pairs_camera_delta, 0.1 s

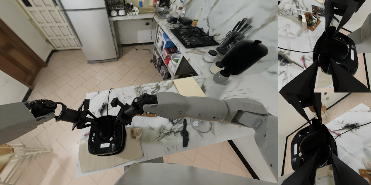R -119 150 516, -73 50 46, 14 -55 83, 35. L -235 154 502, 70 41 59, 35 52 -78, 34. Base. Head 0 56. Camera 734, 0 -56 -83

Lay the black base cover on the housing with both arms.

R: position x=+3 y=+8 z=+12 rotation rx=-0.2 ry=+0.5 rz=-0.3 grip=-35 | L: position x=+3 y=+8 z=+13 rotation rx=-0.5 ry=+0.6 rz=+0.0 grip=-34 | base forward=+0 left=+0 turn_left=+0.0
